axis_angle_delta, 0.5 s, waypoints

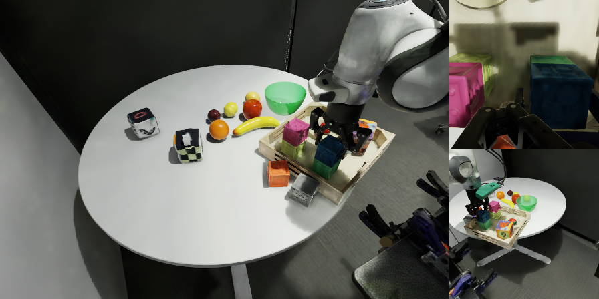R 442 122 94, -1 0 -100, -96 -28 1, 71. Camera 163 535 554, 65 -26 -71, -44 -90 -8

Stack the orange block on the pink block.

position: 0.9 3.0 6.9; rotation: 0.00 -0.01 -1.00 8.8; gripper: 8.0
